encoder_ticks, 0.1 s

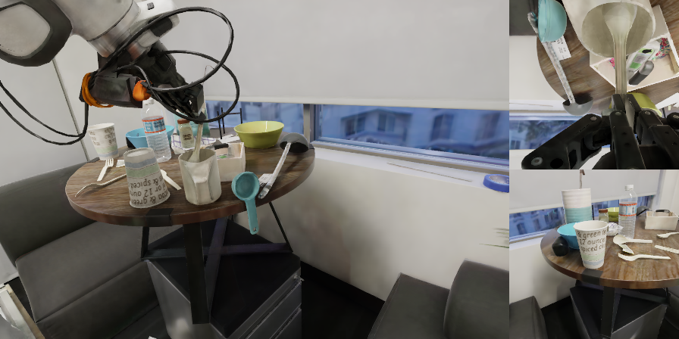R joints -13 -40 -16 -153 19 149 -44, 435 -194 178, 64 4 -77, -4 100 2, 9. Camera 82 -606 271, 73 57 -38, 59 -81 -7
1901,1597,1863,303,2264,3741,1550,9

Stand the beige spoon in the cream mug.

1929,1616,1839,254,2287,3827,1512,0
